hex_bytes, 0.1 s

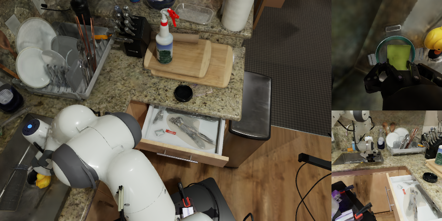R -496 1029 330, 0 100 0, -95 0 -30, 57. Camera 1073, -1 87 50, 100 1 0

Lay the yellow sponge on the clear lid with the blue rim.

800800800800800800BAF
